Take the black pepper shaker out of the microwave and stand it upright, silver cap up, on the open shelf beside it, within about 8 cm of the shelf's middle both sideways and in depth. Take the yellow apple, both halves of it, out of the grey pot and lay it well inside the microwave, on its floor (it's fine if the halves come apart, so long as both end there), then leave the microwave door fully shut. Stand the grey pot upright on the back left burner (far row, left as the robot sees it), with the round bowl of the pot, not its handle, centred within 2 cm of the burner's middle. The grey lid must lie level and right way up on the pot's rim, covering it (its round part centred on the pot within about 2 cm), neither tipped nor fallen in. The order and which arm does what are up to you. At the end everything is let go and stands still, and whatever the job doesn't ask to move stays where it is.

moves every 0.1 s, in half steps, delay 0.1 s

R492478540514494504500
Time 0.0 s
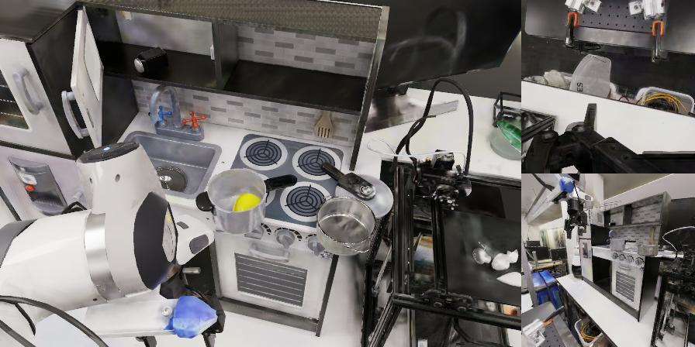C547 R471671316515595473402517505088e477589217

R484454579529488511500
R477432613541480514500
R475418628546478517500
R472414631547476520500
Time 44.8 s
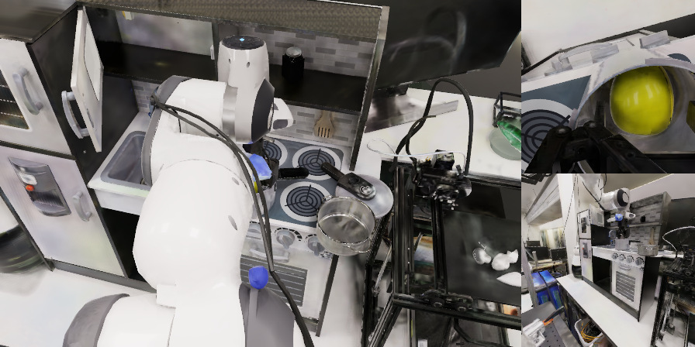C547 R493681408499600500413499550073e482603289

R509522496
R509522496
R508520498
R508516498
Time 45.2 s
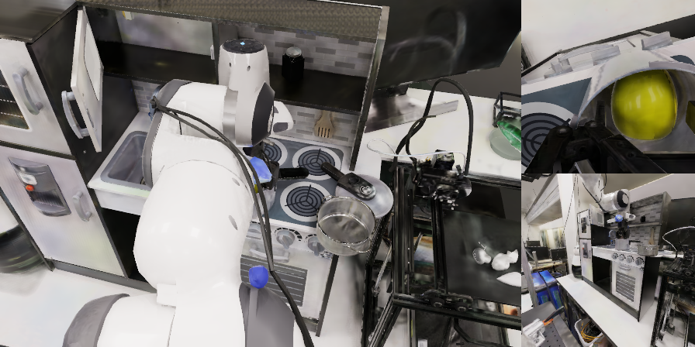C547 R493683408499600500413499550073e482603289

R508514498499500497460
R508514498499500497460
R509512496498500496460
R509512496498500496460
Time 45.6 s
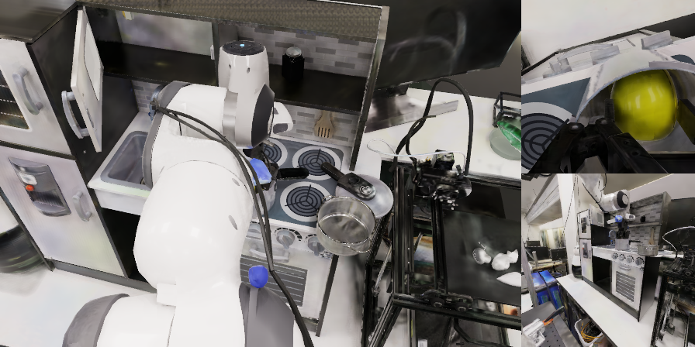C547 R493683408499600500413499550053e482603289

R509512496498500496460
R509512496498500496460
R508512498498500496460
R508512498
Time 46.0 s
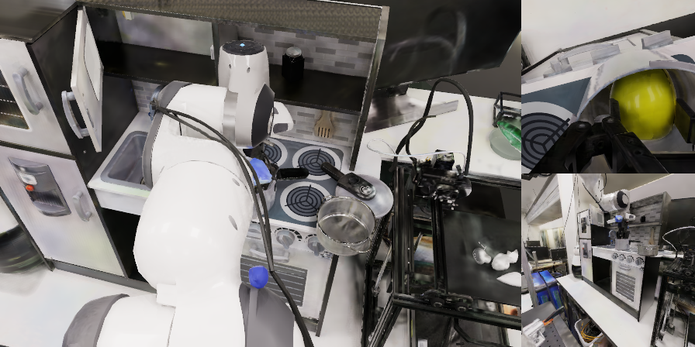C547 R493683408499600500413499550052e482603289

R507512497
R507512497
R507512497
R507496497
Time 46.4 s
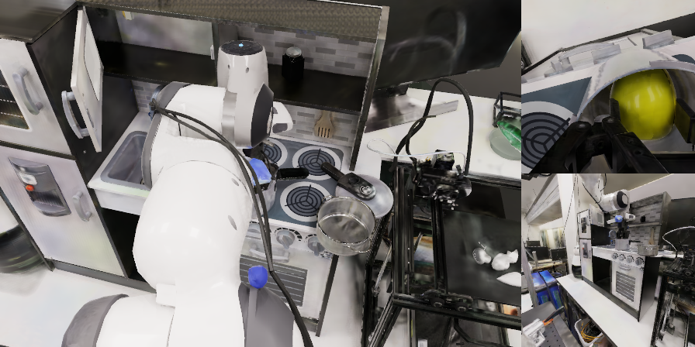C547 R493683408500600500413500549052e482603289

R507480497
R507450497
R507418497
R504384498
R500362500
R500388500
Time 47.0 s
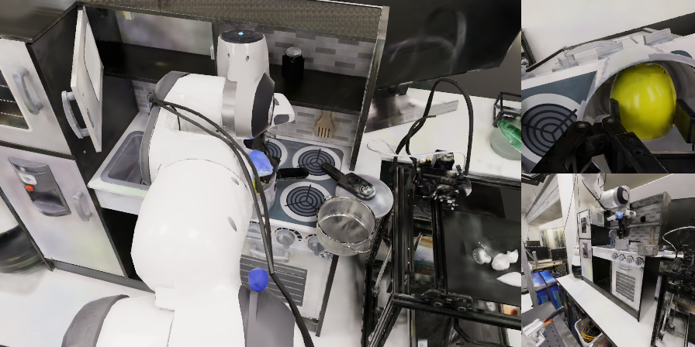C547 R494673408501600500413500550052e482602288

R500426500
R502462501
R503482502
R503486502
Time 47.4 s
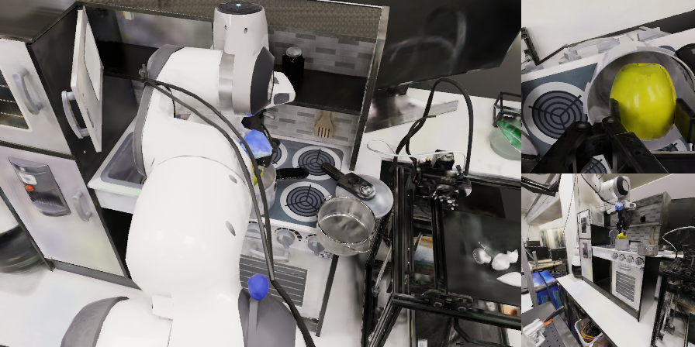C547 R493666408501600501413500550052e482602288

R503484502
R504484505
R502484508
R500488507
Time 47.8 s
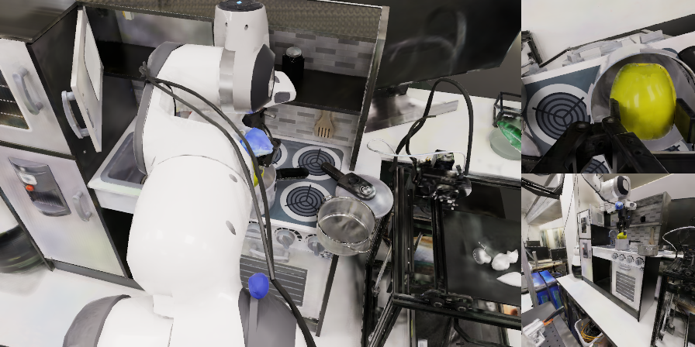C547 R494665407501600499413501550052e483603288

R499494506
R496498502
R497502501
hold
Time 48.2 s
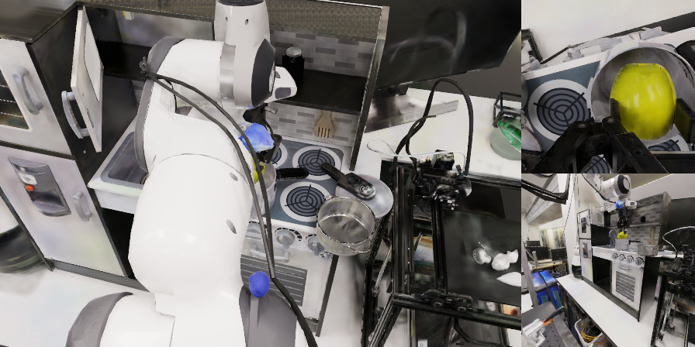C547 R494664408501600499413501550051e483603289

hold
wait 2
R486474503514494497490
R474450507529490492490
R463428510543484487490
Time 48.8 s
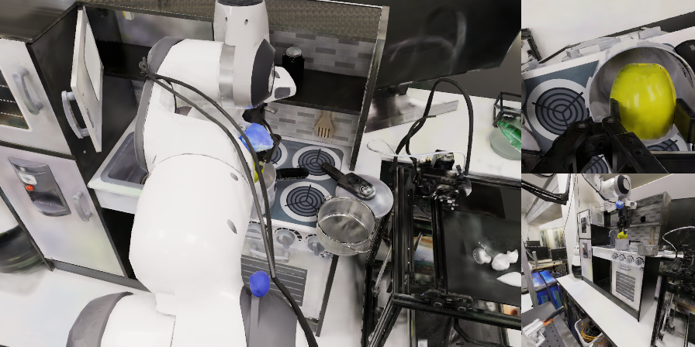C547 R494662410502600503413500549051e482602287

R455416500549482486490
R450414490551482487490
R451420484551482487490
R452428487551482487490
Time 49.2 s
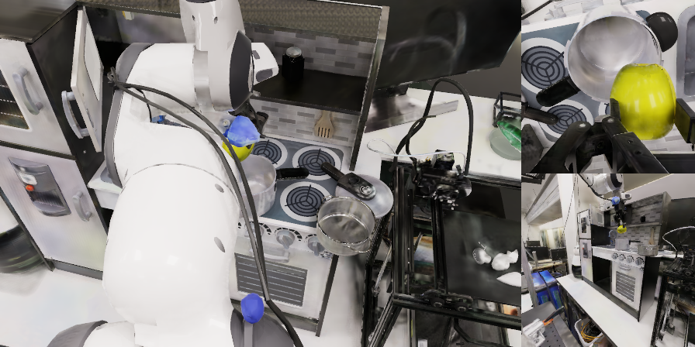C547 R487648415509596528408497540051e481595277

R450436490551482487490
R443444500551482487490
R439448507551482487490
R434456515549482486490
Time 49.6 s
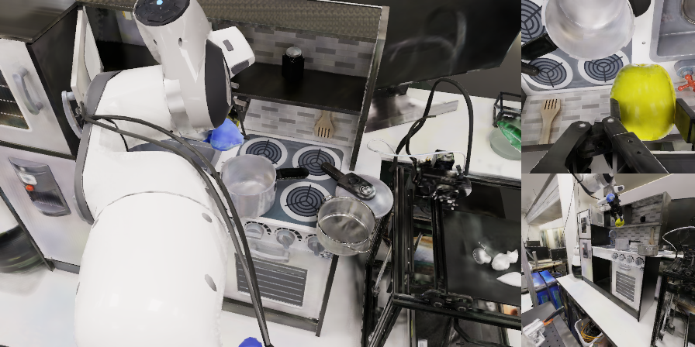C547 R480636418513584552405496531051e481590266

R430460522548482487490
R447476514536486492490
R445480520533488492490
R443480528535486493490
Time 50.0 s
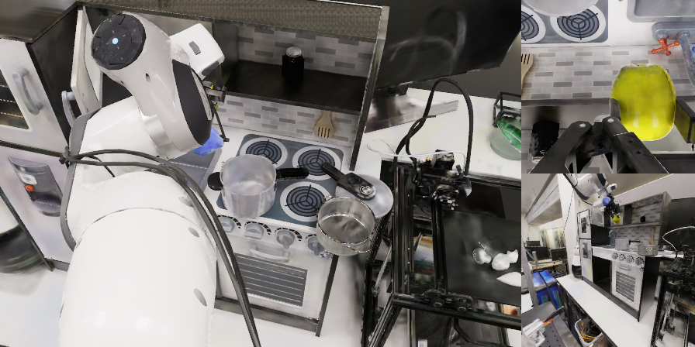C547 R471630423514571569403497523051e481589262

R444480529532488494490
R441486541531488496490
R442488556529488495490
R441488569530486493490
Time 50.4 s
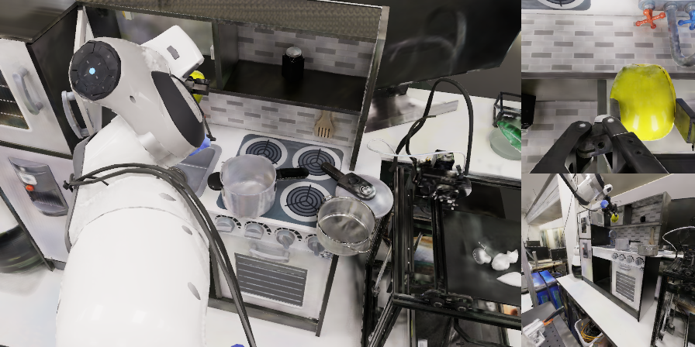C547 R463627429514559580402499518051e480590265

R449490586526488495490
R458490598524490496490
R467492609519492496490
R477492587515494498490
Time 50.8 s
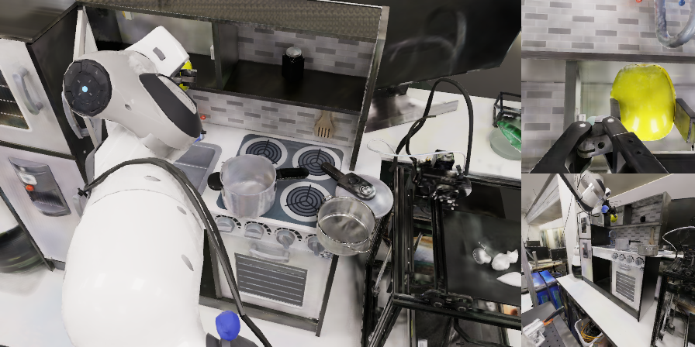C547 R458626439512550586401500514051e477593273

R483494591511494497490
R490496592508496498490
R493496595507496500490
R495498584504496500490
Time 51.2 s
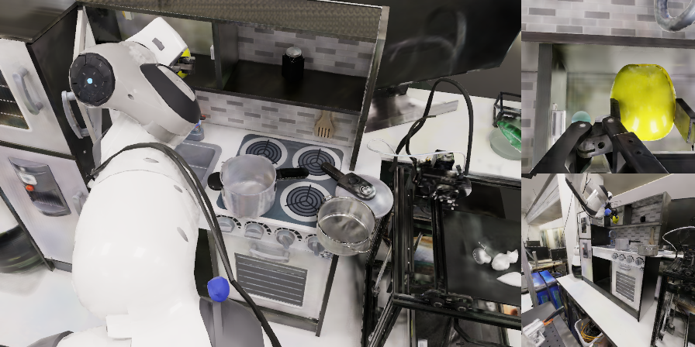C547 R457626451512547588401500514051e475599283

R493506576
R493508564
R492510554
R492510547
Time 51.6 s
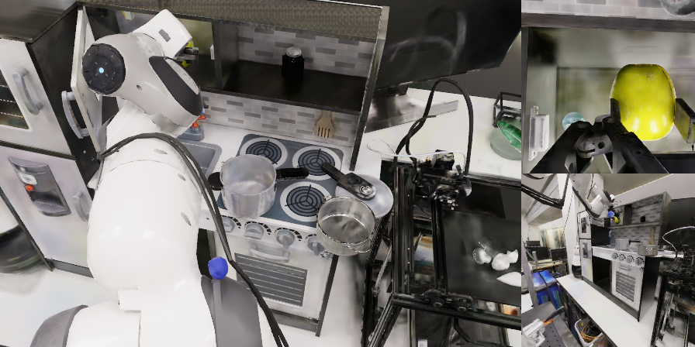C547 R457627460512545588401499513051e475606292

R493508538
R492508532
R491506525
R492508521
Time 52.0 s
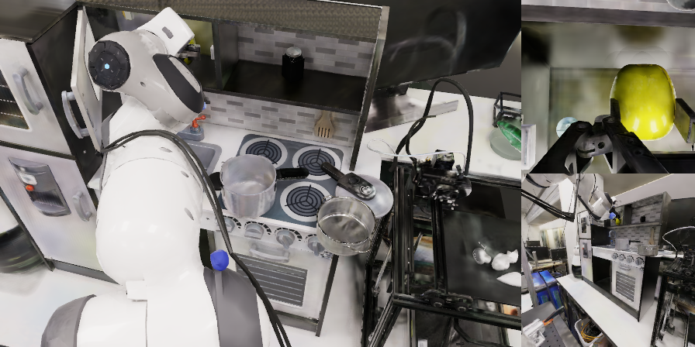C547 R457628464512545588401499514051e474609295

R491512518
R492514516
R493512512
R492508509
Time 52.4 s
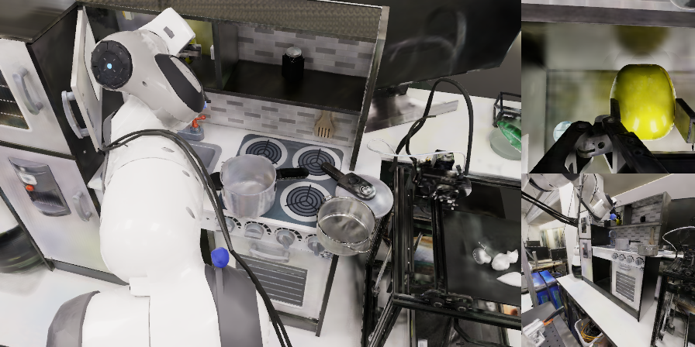C547 R457630466512545588401499514051e474611297

R490504505
R491502504
R489502503
R490504501
